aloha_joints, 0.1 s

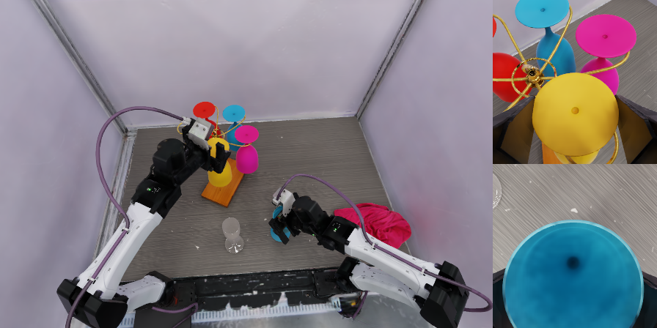R joints 45 55 35 -23 1 -1, 194 -111 123, 51 51 -69, 71 -70 1, 88. L joints -28 72 74 -14 8 2, 354 90 363, 79 -58 -21, -60 -80 0, 75. Camera -96 26 979, 53 -3 -85, -7 -100 -1
[-0.487, 1.256, 1.288, -0.237, 0.140, 0.038, 0.85, 0.781, 0.968, 0.605, -0.404, 0.009, -0.012, 0.99]

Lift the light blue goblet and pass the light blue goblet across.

[-0.487, 1.243, 1.293, -0.229, 0.140, 0.037, 0.62, 0.777, 0.964, 0.613, -0.405, 0.007, -0.003, 0.68]
